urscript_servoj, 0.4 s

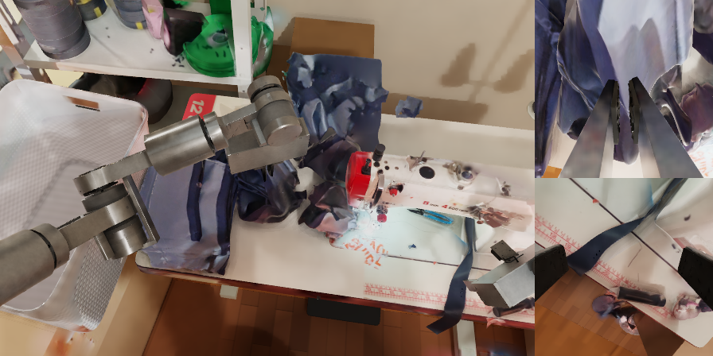R joints 135 -61 -91 -115 42 137 -18, 414 -425 112, 31 2 -95, 59 -78 18, 94. L joints -145 -109 151 -59 -34 99 -87, 585 49 91, 11 1 -99, 42 -91 4, 6. Camera 66 -30 930, 52 8 -85, 15 -99 0
servoj([2.3498, -1.0665, -1.5965, -2.0123, 0.7293, 2.3871, -0.3098]) # right
rq_move(0) # right
servoj([-2.5392, -1.9005, 2.6325, -1.0220, -0.5962, 1.7300, -1.5115]) # left
rq_move(240) # left

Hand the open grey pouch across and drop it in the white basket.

servoj([-2.6021, -1.8311, 2.5865, -1.3198, -0.6926, 1.9449, -1.3477]) # left
rq_move(255) # left
